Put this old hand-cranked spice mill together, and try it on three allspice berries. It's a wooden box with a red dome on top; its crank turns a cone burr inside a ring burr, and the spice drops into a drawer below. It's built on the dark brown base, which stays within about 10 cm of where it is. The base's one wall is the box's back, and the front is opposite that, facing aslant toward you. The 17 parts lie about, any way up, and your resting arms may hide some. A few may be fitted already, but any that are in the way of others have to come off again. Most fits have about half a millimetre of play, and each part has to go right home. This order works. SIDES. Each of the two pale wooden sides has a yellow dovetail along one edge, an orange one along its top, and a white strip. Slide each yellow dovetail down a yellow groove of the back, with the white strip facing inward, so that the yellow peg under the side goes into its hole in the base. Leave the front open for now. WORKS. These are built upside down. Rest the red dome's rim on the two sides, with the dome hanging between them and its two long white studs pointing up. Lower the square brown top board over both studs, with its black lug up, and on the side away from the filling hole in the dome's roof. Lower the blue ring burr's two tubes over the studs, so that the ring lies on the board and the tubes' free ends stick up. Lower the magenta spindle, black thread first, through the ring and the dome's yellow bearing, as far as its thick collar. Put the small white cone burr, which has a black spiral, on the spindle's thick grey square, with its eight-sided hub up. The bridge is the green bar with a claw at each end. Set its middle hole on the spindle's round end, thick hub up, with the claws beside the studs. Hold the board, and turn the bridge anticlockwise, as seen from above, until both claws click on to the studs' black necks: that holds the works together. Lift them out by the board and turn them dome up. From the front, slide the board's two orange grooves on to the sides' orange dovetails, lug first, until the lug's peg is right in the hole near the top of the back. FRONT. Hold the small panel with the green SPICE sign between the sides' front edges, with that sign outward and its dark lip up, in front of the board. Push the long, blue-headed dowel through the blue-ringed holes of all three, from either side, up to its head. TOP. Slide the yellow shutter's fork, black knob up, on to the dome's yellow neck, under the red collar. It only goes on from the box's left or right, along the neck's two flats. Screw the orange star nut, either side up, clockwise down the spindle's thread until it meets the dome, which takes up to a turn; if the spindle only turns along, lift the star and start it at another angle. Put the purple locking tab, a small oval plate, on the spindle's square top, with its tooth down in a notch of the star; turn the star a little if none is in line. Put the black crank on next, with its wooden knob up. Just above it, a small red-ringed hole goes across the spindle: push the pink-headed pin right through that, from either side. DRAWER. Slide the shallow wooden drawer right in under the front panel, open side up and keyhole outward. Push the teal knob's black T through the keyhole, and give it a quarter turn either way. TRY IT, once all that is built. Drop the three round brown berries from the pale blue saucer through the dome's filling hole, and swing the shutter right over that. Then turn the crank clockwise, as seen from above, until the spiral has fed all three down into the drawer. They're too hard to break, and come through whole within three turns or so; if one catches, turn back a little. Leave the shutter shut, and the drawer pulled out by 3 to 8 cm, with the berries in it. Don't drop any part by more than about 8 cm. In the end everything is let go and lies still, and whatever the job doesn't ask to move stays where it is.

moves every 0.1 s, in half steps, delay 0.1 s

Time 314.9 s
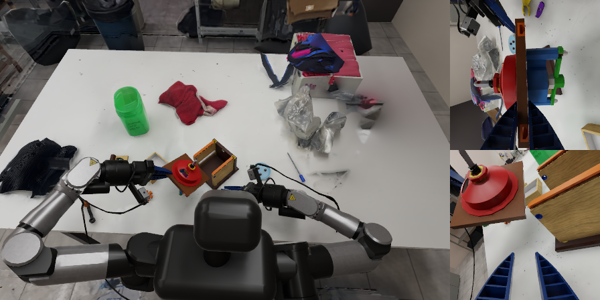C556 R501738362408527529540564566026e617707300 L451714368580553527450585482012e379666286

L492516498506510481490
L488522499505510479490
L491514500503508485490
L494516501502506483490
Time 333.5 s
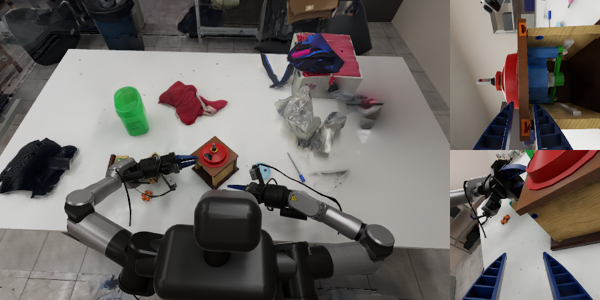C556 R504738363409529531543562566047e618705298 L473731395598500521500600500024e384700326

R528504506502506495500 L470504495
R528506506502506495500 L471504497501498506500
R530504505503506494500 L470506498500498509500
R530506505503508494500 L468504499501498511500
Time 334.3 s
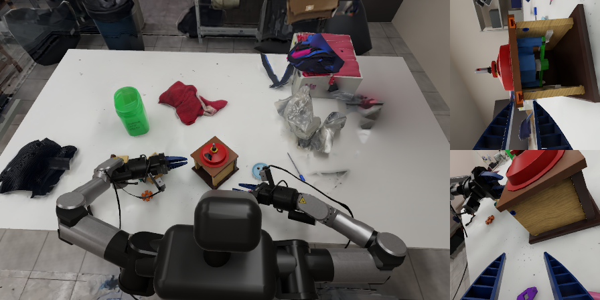C556 R515740365415534540553556564049e620698290 L461733394596511524489599500028e381694321

R530506505502506495500 L472504503501498515509
R530506505502506495500 L472504503501498515500
R528504506502506495500 L472502503501496515500
R528504506502506495500 L472502503503496514500
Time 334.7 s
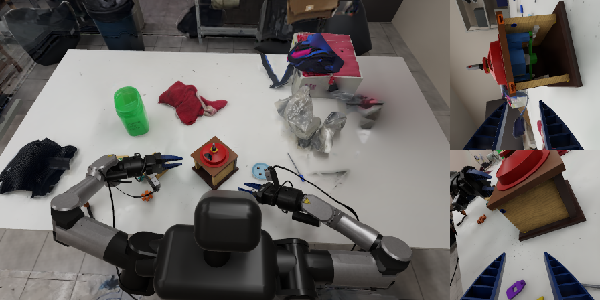C556 R521741366418536544557553563049e621695286 L455734395594521526478598500040e380690319

R530506505503506494500 L473504501501498515500e494492485
R530506505503506494500 L471504504501498515500
R530506505502506495500 L470502507503496514500
R527506504502506495500 L471504504500496513500
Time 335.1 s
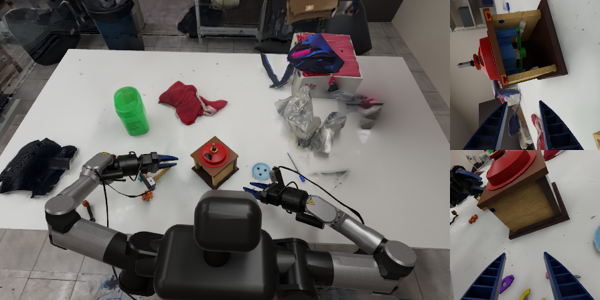C556 R527742368421538548562549562049e621693283 L450735395591531528468595501040e379687316

R527506504502506495500 L471502504500498513500
R527506504502506495500 L471502504501498515500
R530506505502506495500 L469502505501498515500
R530506505502504495500 L469502505503498514500
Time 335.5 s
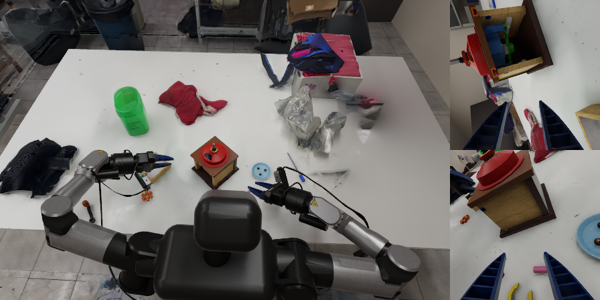C556 R532743369425540552566546560049e621691279 L444736396587540529458591500040e378685314

R530506505503504494500 L468504503503498514500
R520504503503504496500 L479502502500498509500
R518504504501504497500 L480500501500498509500
R523504506502504495500 L474502502500500513500
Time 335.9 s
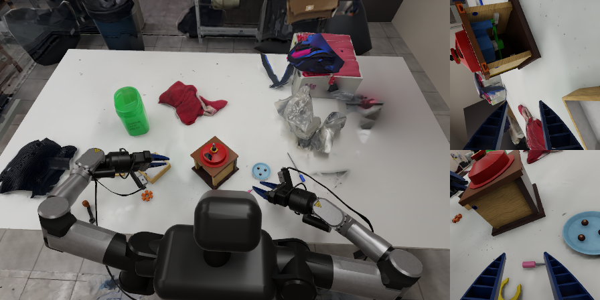C556 R537743369427542555569543559049e621691276 L439737396583546531451587500040e378683313

R528506506503506494500 L468502503501498515500
R529506503502506495500 L469502505503498514500
R529504503502506495500 L469504505500498513500
R520504503 L480502504500498509500
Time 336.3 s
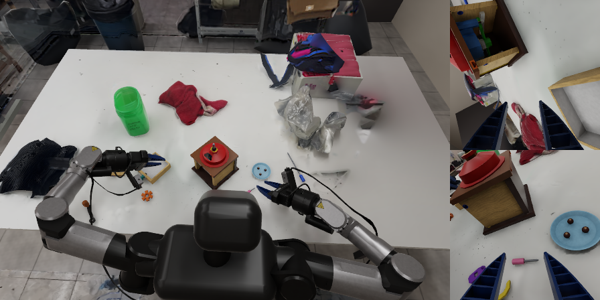C556 R542744370431543558572539557049e621690274 L433738397578554531443582500040e378681312

R521504505501504497500 L479500502501500511500
R523504506502504495500 L471502502500500513500
R528506506502506495500 L468502503500498513500
R527506504502506495500 L469502505500498513500
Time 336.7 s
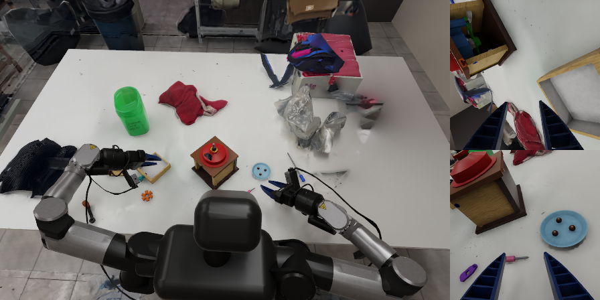C556 R546745371434545560575536556049e620690272 L429739397573561532436577500040e378680312

R528504506502506495500 L468502503500500513500
R522502504 L477500503501500511500
R522504504503504496500 L477502503501498511500
R525506505502506495500 L472502503502498512500
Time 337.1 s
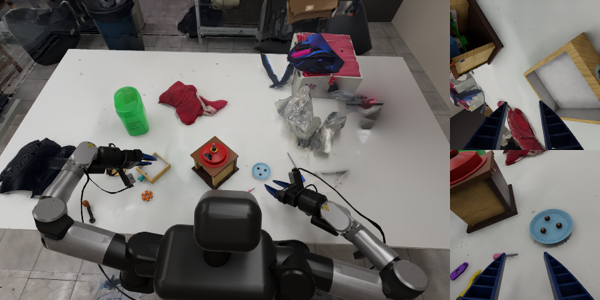C556 R550745372437546563577533554049e620690270 L424740398568566532430572500040e378679311

R528506506502506495500 L468502503500500513500
R528504506502504495500 L468502503500500513500
R528504506502504495500 L471502504500500513500
R522504504502504495500 L480502504501500511500
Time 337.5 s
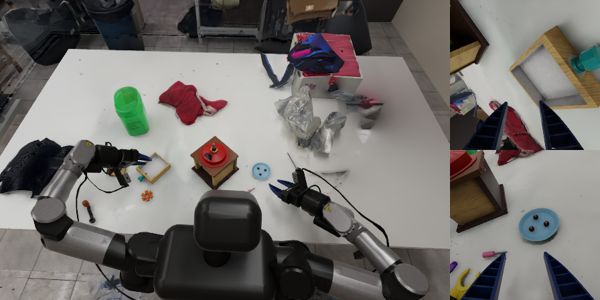C556 R556746373441547566581530551049e619689267 L417741398560573532423564500040e379679311

R522504502502504495500 L478500505501500511500
R525504505502506495500 L475502504499500512500
R528504506502506495500 L471502504500500513500
R528504506502506495500e497506490 L472502503500500513500
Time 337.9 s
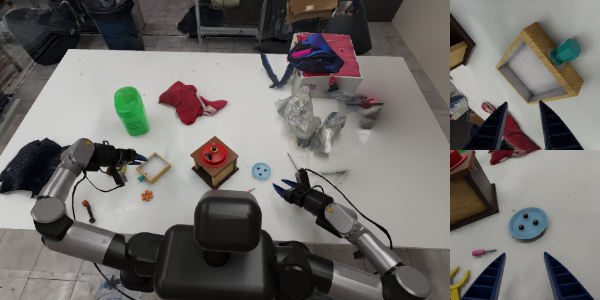C556 R560747374445548568583526549049e619689266 L412742399554578532418557500040e379678311

R530504505502506495500 L471502504500498513500
R520502503 L480500504500500509500
R521504505503504496500 L479500502498500510500
R525504505502504495500 L474502502499500514500
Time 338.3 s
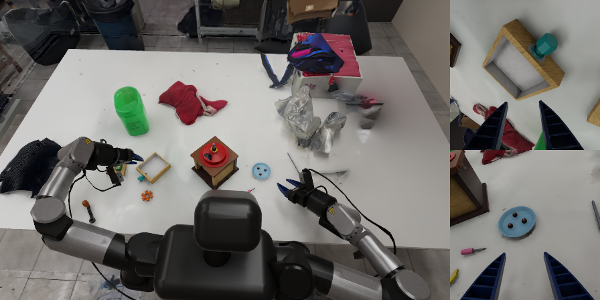C556 R565748375449549570586523547049e619690264 L406743399547582532413550499040e379678312

R530506505501504493500 L473502505500500513500
R530504505501506493500 L473502505500500513500
R530506505502506495500 L471504504499500514500
R517504502 L481502503500500509500
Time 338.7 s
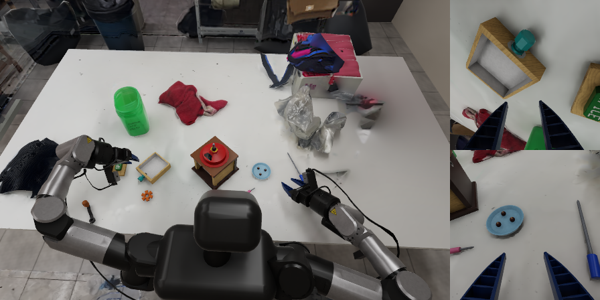C556 R571748376453550573588518544049e618689263 L401744400538587531409541499040e379678313

R520504503503504496500 L483502502500500509500
R524504503502504495500 L474502502499500514500e500510504
R530506505501506493500 L471502502497500515500e499510507
R531506506501506493500 L472504503499500514500
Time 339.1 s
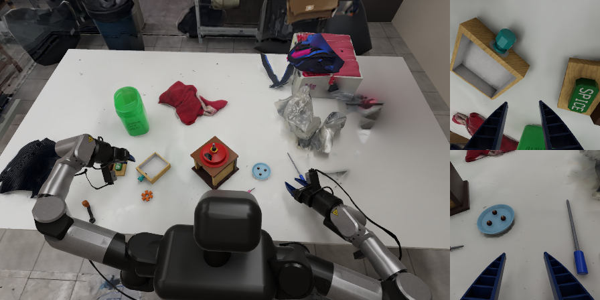C556 R575749377457551575590515541049e618689262 L396744400530590530405532499040e380678314

R528506506501506493500 L472504503499500514500
R530504505502506495500 L475502504499500512500
R527504504502504495500 L475502504499500512500
R527504504502504495500 L474502502498500513500
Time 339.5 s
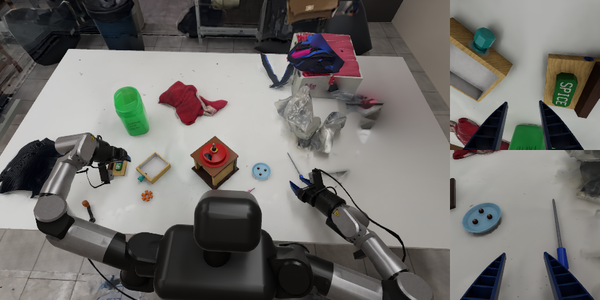C556 R581750378462552577592511538049e618687262 L390745401522593530403523499040e380679315

R524504503502504495500 L479502502498500513500
R522504504502504495500 L481502503498500510500
R520504503502504495500 L485502501498500510500
R515502503 L488502502499500507500
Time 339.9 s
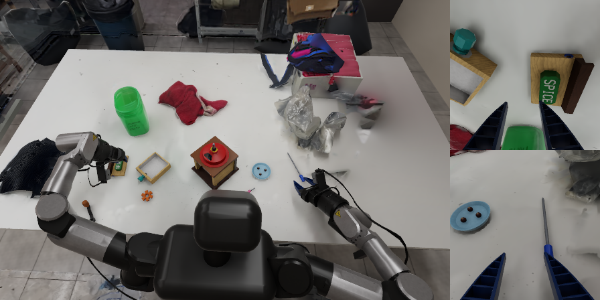C556 R585751379466552578593507536049e618687262 L386746401514595528401515498040e380679316

R513502502500502496500 L489500501498500505500
R513502502e500488504 L489502501499500507500
R512504501501502497500 L488500502499500507500
R514504501 L489500501
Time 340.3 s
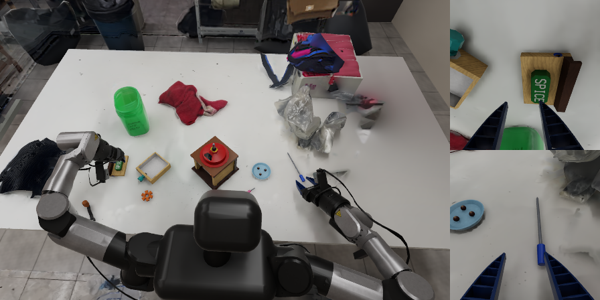C556 R588751379468552579594505535049e618686262 L383746402510596527401511498040e381679317

R512502501499504498500 L491500500498500505500
R510502502 L491502500498500505500
R507502501500500496500 L494502501500502504500
R507502501 L492500502500500504500
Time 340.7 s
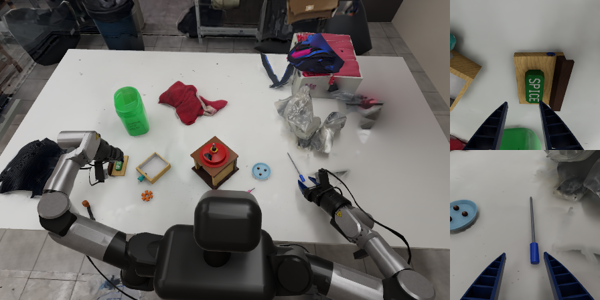C556 R590751380471552580595504532049e618684263 L382746402506596527400507498040e381680318

R508502502501502497500 L491500500498500505500
R510502502 L492500502
R509504500 L492500502500500504500
R510502502501502497500 L491500500501500506500
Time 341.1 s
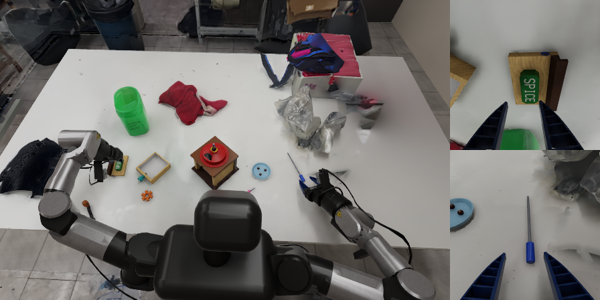C556 R592752380472553580595502532049e618684263 L380747402503597526400504498040e381680318

R508502502 L494500501498500505500
R506504499 L489500501
R507502501499502498500 L492500502500500504500
R505500502 L496500500
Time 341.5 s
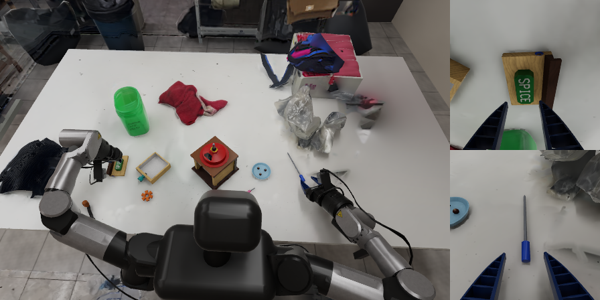C556 R593752380473553581595500531049e618684263 L378747402500597525400501498040e382680319

hold
hold
hold
hold
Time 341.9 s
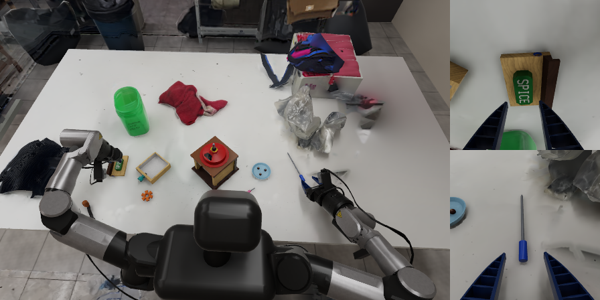C556 R594752381475553581596500530049e618682264 L378747402499597525400499498040e382680319

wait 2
R497508504 L498508501
R496514509 L499516503
R495520507 L500520500
R498518508 L503518501
R499516507e503512510 L503518501
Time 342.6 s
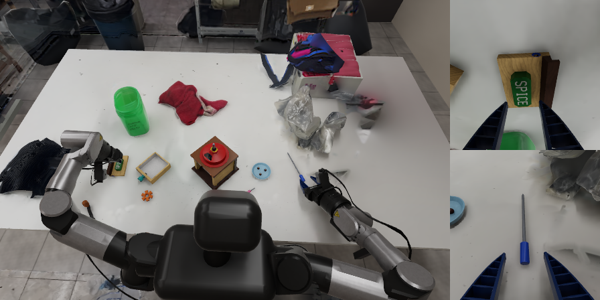C556 R593754382475553581595500530049e619682267 L378749403499597526400499498040e381680319

R499514507502498499500e504514507 L503516501499500498500
R498510508 L502516499
R499510507 L503514501
R498508505 L503512501
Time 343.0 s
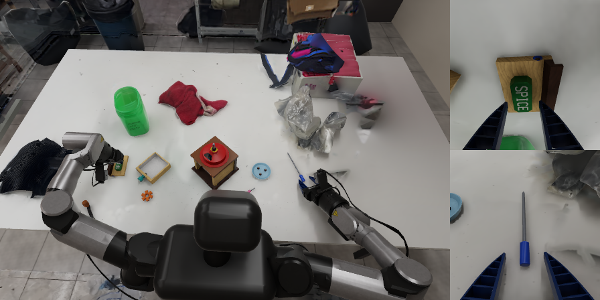C556 R593757383474552581595499531049e619683269 L378752403499597526400499498040e381681319

R500508504 L503510501
R500506504 L501510502
R499506507 L501510502
R499506507 L501510502
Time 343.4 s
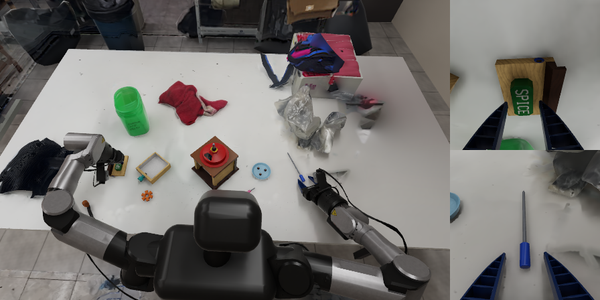C556 R593758384474552581595499531049e620683271 L378753403499597526400499498040e382682320

R498506505 L500512500
R498506505 L500512500
R499508507 L500512500
R499508507 L503510501
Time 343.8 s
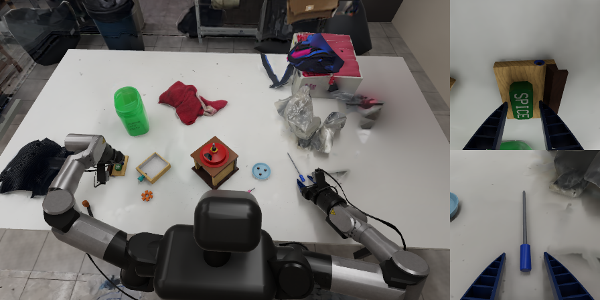C556 R592759386474552581595499531049e620683273 L378755403499597526400499498040e382682320

R499506507 L501510502
R499506507 L501510502
R498504505 L501510502
L502506499
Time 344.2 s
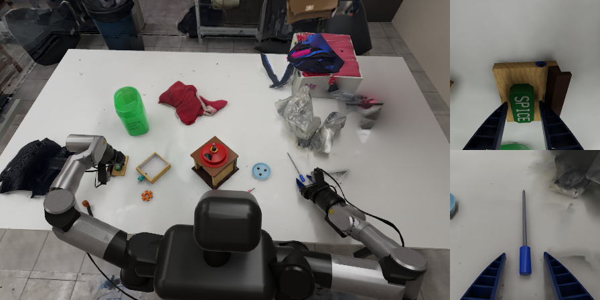C556 R592761387474552581595499531049e620683275 L378757404499597526400500498040e382683320

hold
R502502499499500503460 L500502500497500499460
R502502499499500503460 L500502500497500499460
R502498504500502500464e501498502 L502502499499500498473
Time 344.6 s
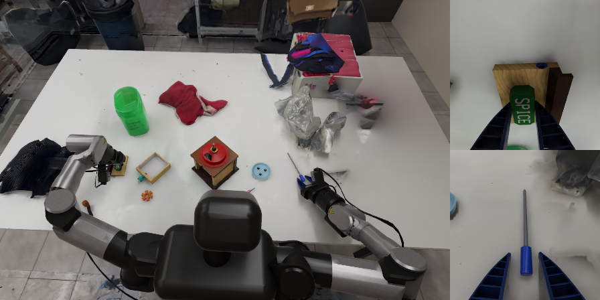C556 R591761387474553581595500531036e620683275 L378757404499597525400500498028e382683321

R500500500500500500484e500494504 L502502499500502500473
R498504496500498500487 L502502499500502500473
R500500500501500502487
R500500500500500500487
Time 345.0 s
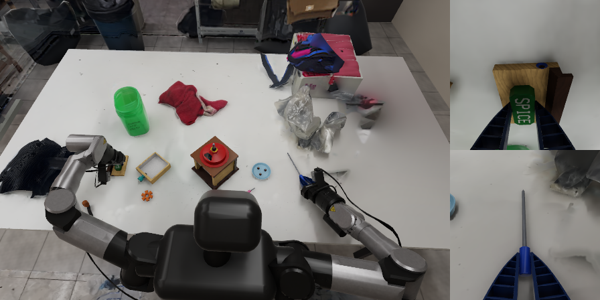C556 R592761387474552581595500531013e620684275 L378757404499597525400500498028e382683321

hold
hold
hold
hold
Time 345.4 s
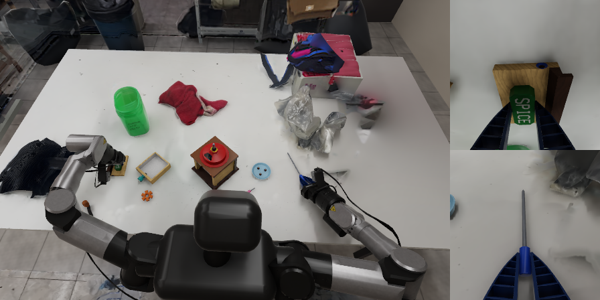C556 R592761387474552581595500531013e620684275 L378757404499597525400500499028e382683321

R498496501 L500488500
R498490501 L500476500499498498490
R497488499 L501468502
R497488499 L501462506504496498490
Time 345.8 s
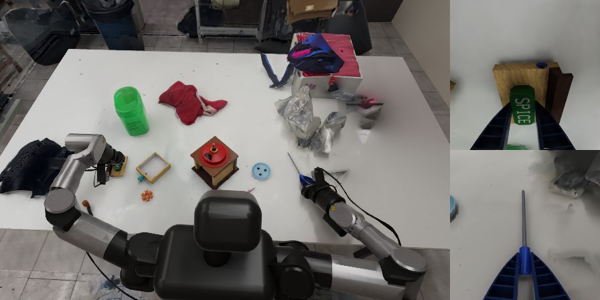C556 R592760387474552581595500531013e620683275 L378755403500597524400500498028e382683321

R497492499 L501470506
R497488499499500503490 L505464504505488493490
R496480497 L510456502509480486490
R494476497500498504490 L513456500509474482490
